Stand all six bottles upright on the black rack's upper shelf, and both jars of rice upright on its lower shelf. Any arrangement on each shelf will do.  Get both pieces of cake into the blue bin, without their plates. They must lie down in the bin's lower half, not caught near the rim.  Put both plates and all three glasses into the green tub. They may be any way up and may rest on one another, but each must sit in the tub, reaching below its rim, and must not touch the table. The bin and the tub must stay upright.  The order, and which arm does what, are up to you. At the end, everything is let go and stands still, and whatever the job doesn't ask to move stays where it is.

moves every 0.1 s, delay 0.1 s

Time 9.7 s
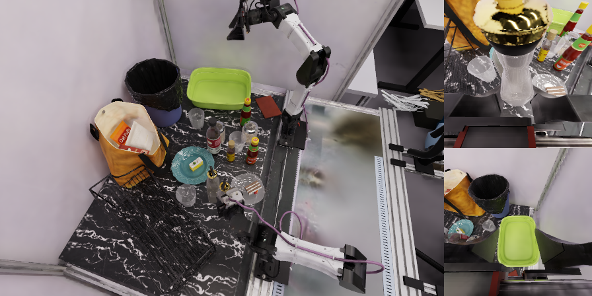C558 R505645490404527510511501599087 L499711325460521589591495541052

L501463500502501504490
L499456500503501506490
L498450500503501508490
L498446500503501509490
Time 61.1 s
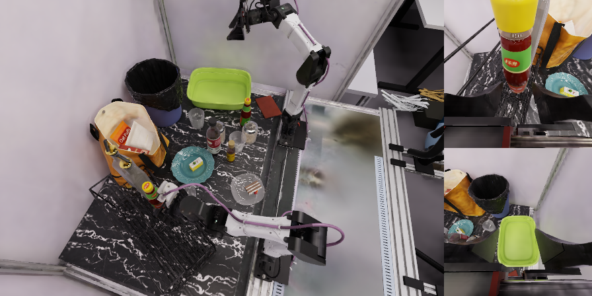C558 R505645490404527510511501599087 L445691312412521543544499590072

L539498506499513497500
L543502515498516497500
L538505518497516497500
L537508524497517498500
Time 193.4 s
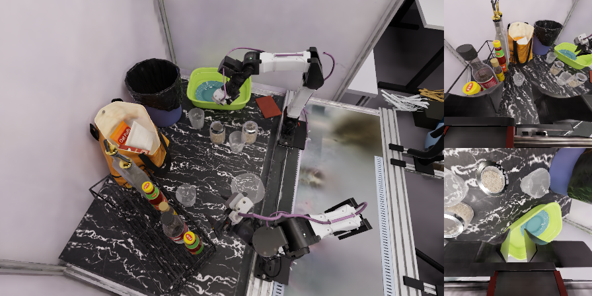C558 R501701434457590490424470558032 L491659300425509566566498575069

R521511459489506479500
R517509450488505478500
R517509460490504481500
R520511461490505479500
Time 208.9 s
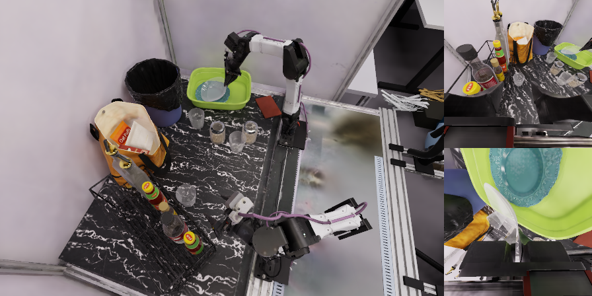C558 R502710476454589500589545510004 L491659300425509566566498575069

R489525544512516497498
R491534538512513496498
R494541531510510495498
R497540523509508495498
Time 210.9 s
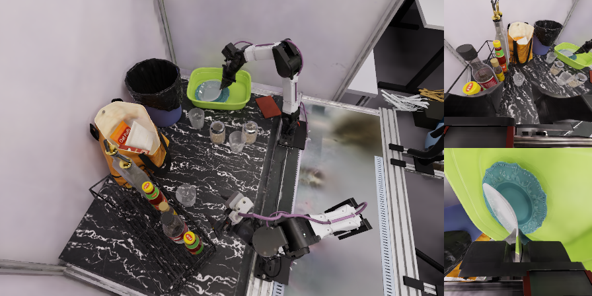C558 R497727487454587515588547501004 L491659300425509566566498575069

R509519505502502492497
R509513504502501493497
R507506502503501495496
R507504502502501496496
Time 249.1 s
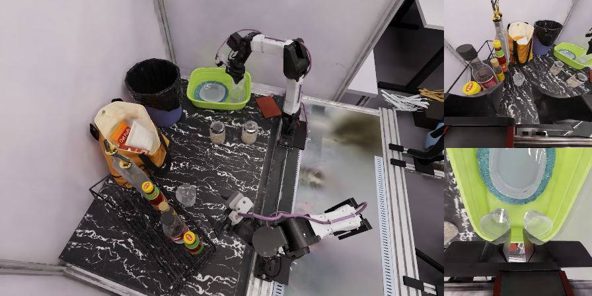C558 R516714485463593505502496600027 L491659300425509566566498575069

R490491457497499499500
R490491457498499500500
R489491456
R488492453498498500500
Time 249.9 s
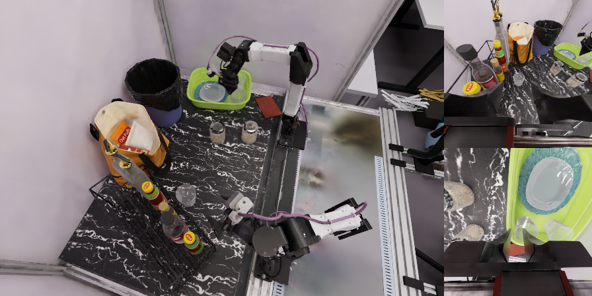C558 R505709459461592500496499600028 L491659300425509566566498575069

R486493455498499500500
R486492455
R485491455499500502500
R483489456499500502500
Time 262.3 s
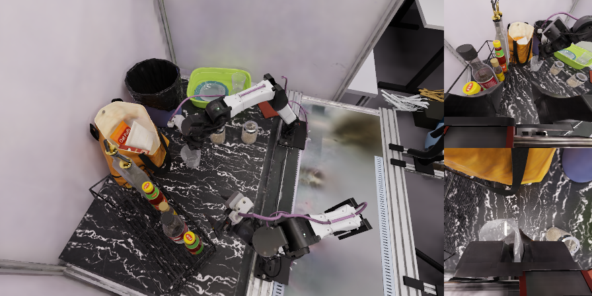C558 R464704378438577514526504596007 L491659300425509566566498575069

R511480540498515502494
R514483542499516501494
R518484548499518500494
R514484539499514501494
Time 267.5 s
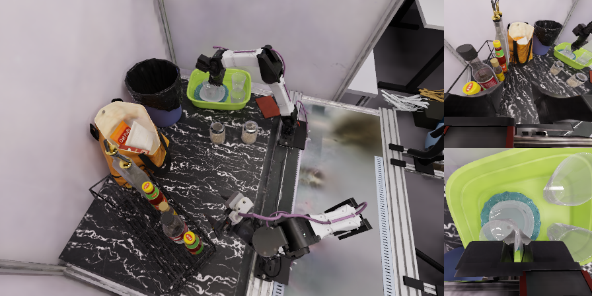C558 R491724489508579561596511473007 L491659300425509566566498575069

R509506501500502495494
R507505501500501496494
R507503500499501497494
R505500500
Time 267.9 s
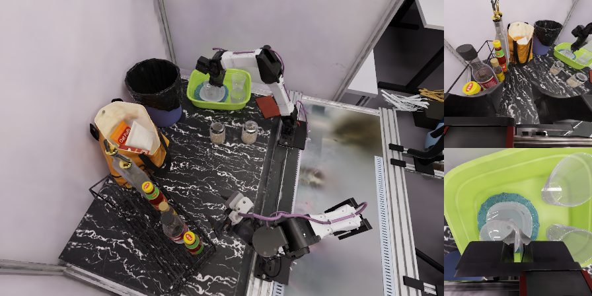C558 R492725490511578561596509472007 L491659300425509566566498575069

R504499500
R502499499
hold
hold
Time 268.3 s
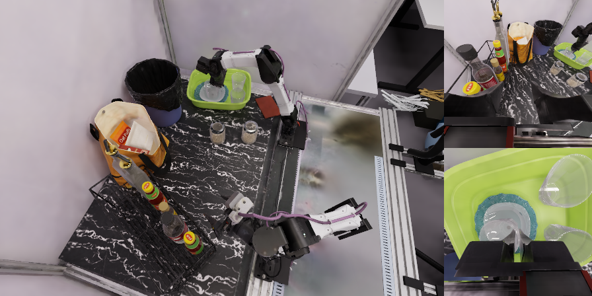C558 R494725490513578561596507471007 L491659300425509566566498575069

R499499500
R499499500
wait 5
R499499500500500500518 L500500500500500500517
R499499500500500500518 L500500500500500500517
R499499500500500500516 L500500500500500500512
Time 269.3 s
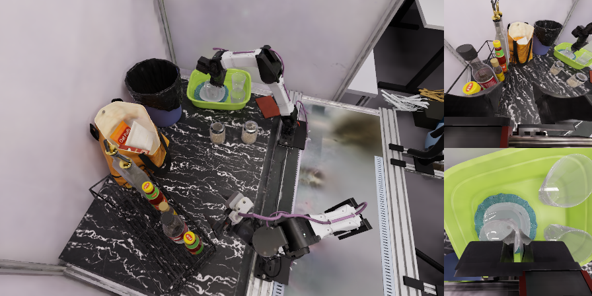C558 R494725490513578561596507471023 L491659300425509566566498575085

hold
hold
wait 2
R498491498 L499505504501501500500
R498483496 L499509509501503500500
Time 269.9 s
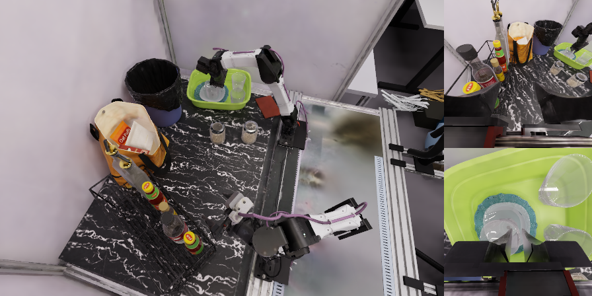C558 R494725490513578561596507471023 L491659300426509566566498575086

R497473493501497501500 L498520518503506500500
R499468490501496501500 L497527524504507501500
R501468490502491502500 L494530527504508501500
R499463490504486505500 L491527528504507502500
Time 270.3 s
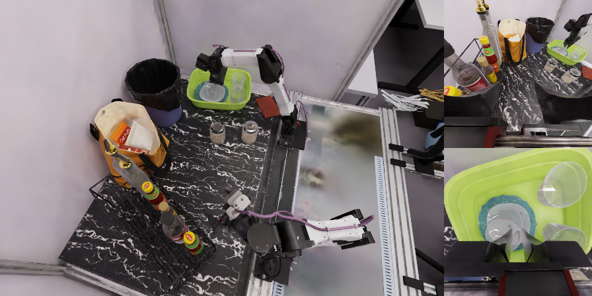C558 R494720490513578561596507472023 L492668309435509576576495565086

R498463491505483506500 L489522526504505504500
R498467491505481506500 L487521527504504504500
R494474493505479506500 L486520529503504504500
R493478493504478506500 L484519530503503504500
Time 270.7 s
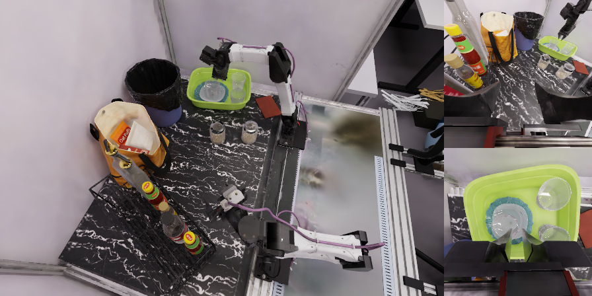C558 R496709489501575566598513484023 L492678318444508583583493556086

R493478494503478507500 L483519532502502503500
R493474496504478508500 L482519533501501502500
R493472498504478508500 L483515534501500503500
R495472499504478508500 L484513535501498504500
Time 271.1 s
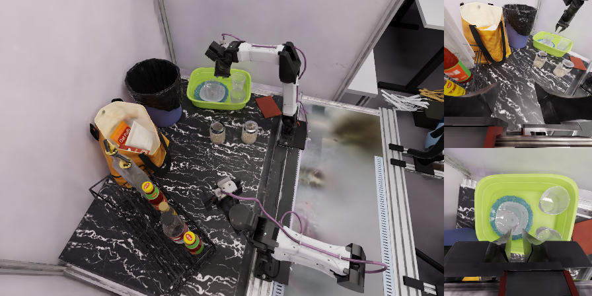C558 R496702487486572568598517502023 L489687330452511587587492549086

R495473501504478508500 L486514536502497504500
R495474500504478507500 L488512536502496504500
R494474499505477507500 L489510535503495505500
R494474498506477507500 L491509536503495505500
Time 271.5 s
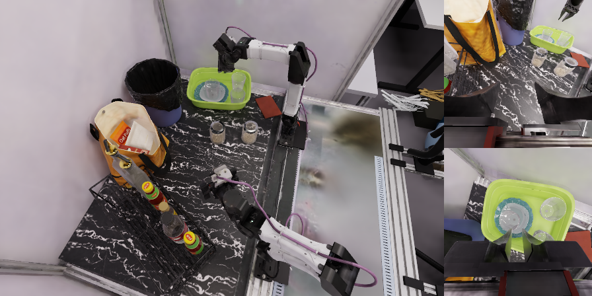C558 R498694488472569567596522518023 L488696343455516588588493546086

R494475498506477507500 L493508535504494505500
R494473498506477508500 L494506536505494505500
R493472499507477508500 L496507536506494505500
R494473498507477508500 L497507536506494505500
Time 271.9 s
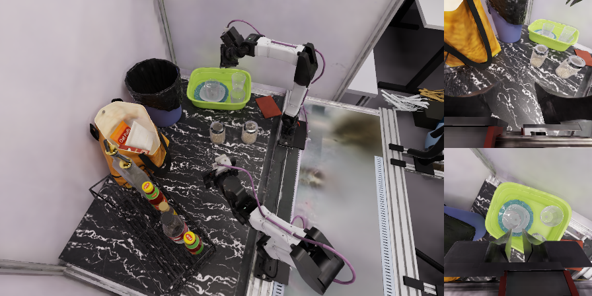C558 R500688489459565564591524534023 L489704355456518588589495546086

R494473497508476508500 L499506536507494505500
R493473497508476508500 L500504536508494505500
R493473497509476508500 L500500537509494505500
R492472497510476508500 L500497539510494505500
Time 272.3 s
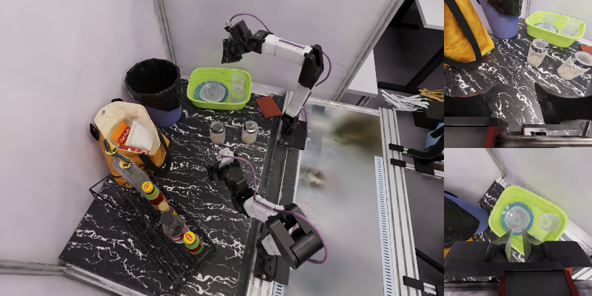C558 R502681489447560560584526548023 L493715366456521587589497546086

R492472496510476507500 L500493541511494506500
R492471496511476507500 L500492542512494506500
R492470495511476508500 L502494542512494506500
R492466496512475509500 L503496541512494505500
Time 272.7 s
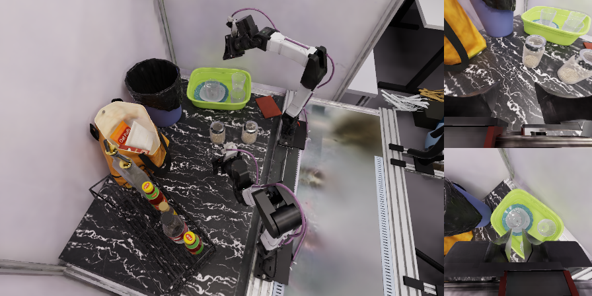C558 R503677490437556554575524562023 L496722378454519587588499547086

R492462496513475510500 L504496540512494505500
R492456495515474511500 L504497540512494504500
R492451495516473511500 L505498540511494504500
R491453494515476511500 L502494531511494503500
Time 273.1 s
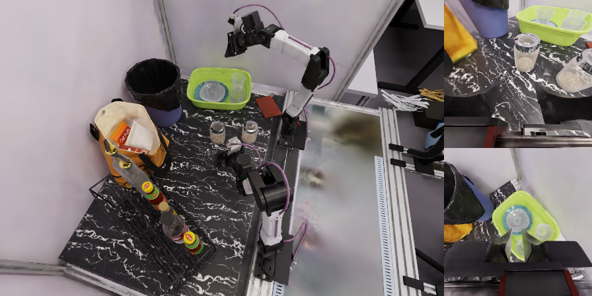C558 R505672491428552546563523574023 L500729389453515587588501548086

R492450494516474511500 L503494528510494503500
R493452492517472510500 L502495525509494503500
R495451492517470510500 L500492520509495502500
R496456491517470509500 L499490513507496502500
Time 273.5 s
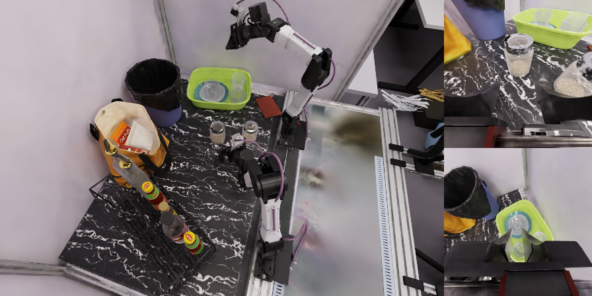C558 R506660492417541538548517586023 L502732397451511586587501550086

R494468489513474507500 L496486505506496501500
R493478489510476505500 L495484504507497501500
R492482489509478505500 L497484504506497501500
R493482491508480505500 L497484505506498501500
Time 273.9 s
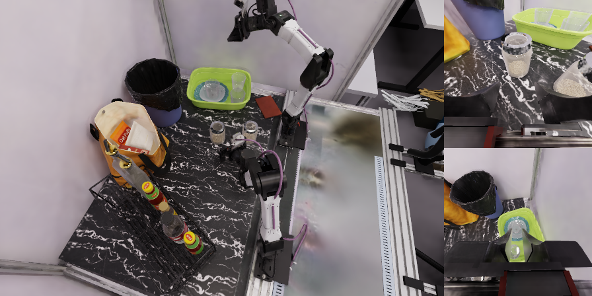C558 R506652492410534527532510594023 L502732397449510586586501551086

R495482492508482505500 L498487504505498501500
R494485492507485505500 L499490503504499501500
R495486492506486505500 L500494502
R495487492506487504500 L501497501
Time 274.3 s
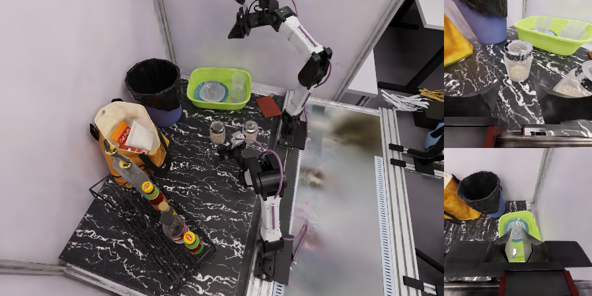C558 R506649491408532521524507597023 L501729398447506585585500553086

R495485493506486505500
R495485494506487505500
R495489494505488504500
R495492494504490504500
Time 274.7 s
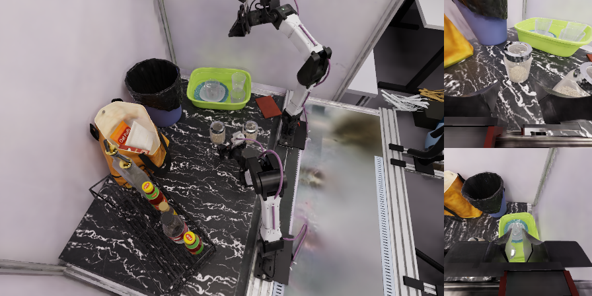C558 R507646491406530516519504598023 L501729399447506585585500553086

R495493494504491503500
R495494494503492503500
R495494495503493503500
R495494495503493504500
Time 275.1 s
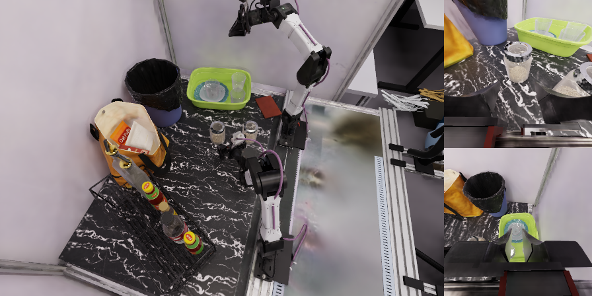C558 R507646491406530515517504599023 L501729399447506585585500553086

R495494496503494503500
R496495498503495503500
R497496499502497502500
R498496500502498502500
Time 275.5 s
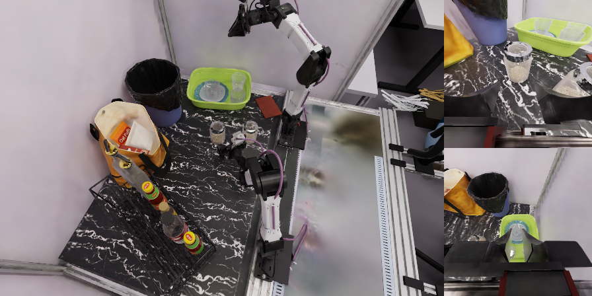C558 R506646489405528510512503599023 L501729399447506585585500553086

R499497501
R500498501
hold
hold
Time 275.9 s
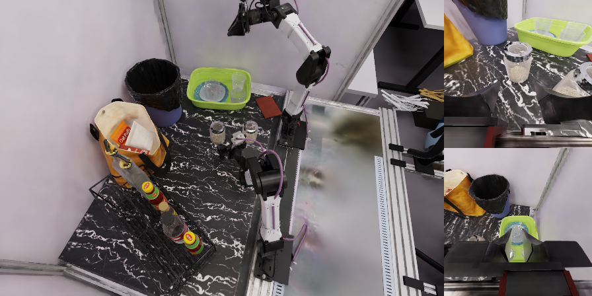C558 R505645490404526510510501599023 L501729399447506585585500553086

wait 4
L497502505
L494504509
L488508518
L483516523
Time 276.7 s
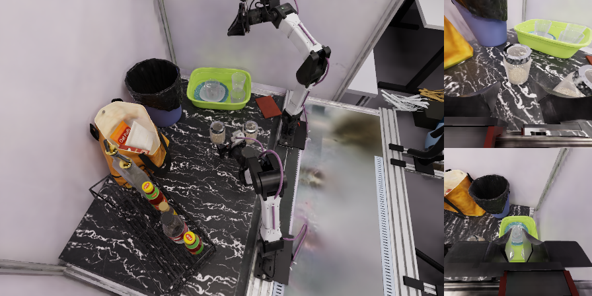C558 R505645490404526510510501599023 L501726402447503585585499553086

L482528525497500499500
L481533521495500498500
L483532516495500498500
L489525509496501499500
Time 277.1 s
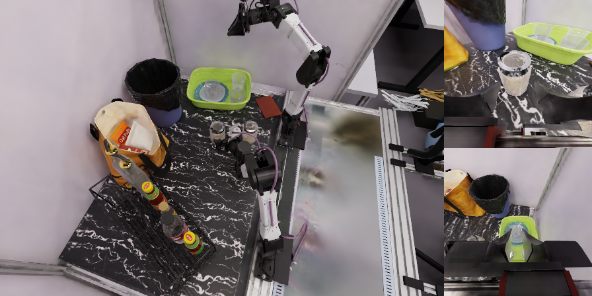C558 R505645490404526510510501599023 L496730410447503585585499553086

L491523507496501499500
L491522506496501499500
L490522508497500499500
L490522507497500499500
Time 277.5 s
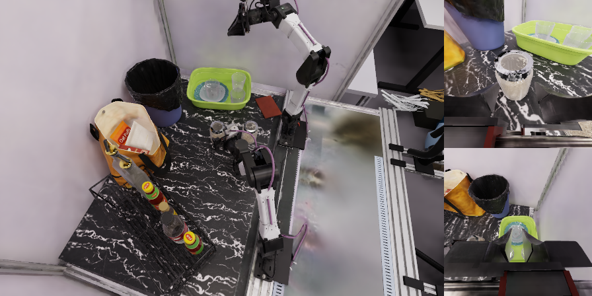C558 R505645490404527510511501599023 L494731413447503585585499553086

L492522504496500499500
L492522503496500499500
L492521503497500499500
L491522504497500499500
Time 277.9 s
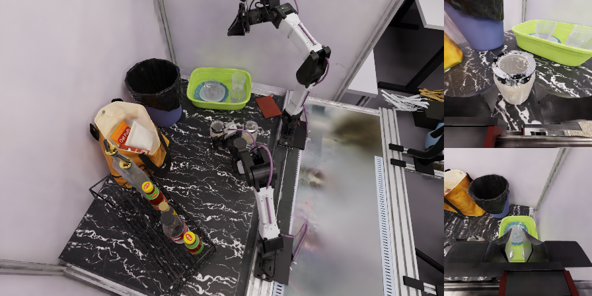C558 R505645490404527510511501599023 L493732415447503585585499553086

L492522502496500499500
L494520500496500499500
L495518498497500499500
L495517497497500499500
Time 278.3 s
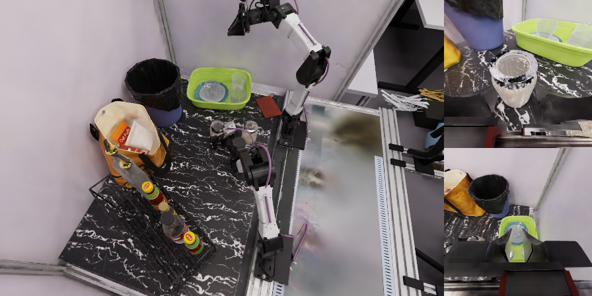C558 R505645490404527510511501599023 L492734417447503585585499553086

L495517497497500499500
L495517497
L495515497
L497509498
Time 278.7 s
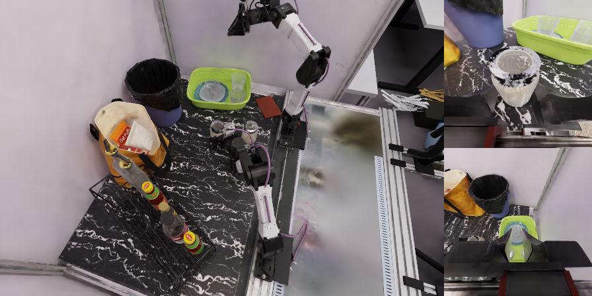C558 R505645490404527510511501599023 L491738416447506585585500553086

L499502500
L501498501
L501498501
L501498501
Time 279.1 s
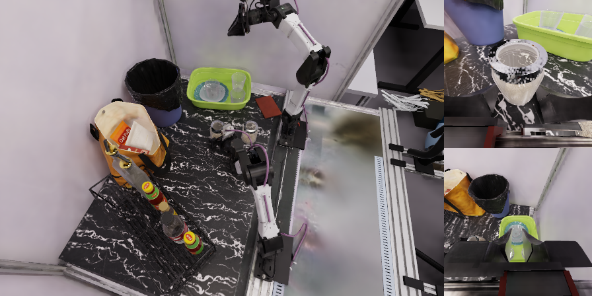C558 R505645490404527510511502599023 L491738416447506585585500553086

L501498501
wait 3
L500499500501500500460
L500499500501500500460
L500499500500500500460
L500499500500500500460
